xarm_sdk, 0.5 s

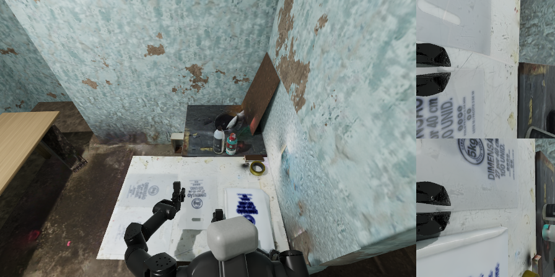R 428 -7 18, 76 -4 -64, -5 -100 0, 9. L 620 255 27, 77 -5 -64, -6 -100 0, 9. Camera -59 78 1353, 67 -3 -75, -5 -100 0
right.set_servo_cartesian([427.8, -6.6, 18.0, 179.8, -49.9, -3.0])
right.set_gripper_position(84)
left.set_servo_cartesian([619.7, 254.7, 26.5, -179.9, -50.4, -3.5])
left.set_gripper_position(82)

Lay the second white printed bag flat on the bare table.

right.set_servo_cartesian([428.0, -7.1, 27.4, 179.6, -49.9, -2.9])
right.set_gripper_position(229)
left.set_servo_cartesian([618.2, 254.8, 35.1, -179.9, -50.4, -3.6])
left.set_gripper_position(227)
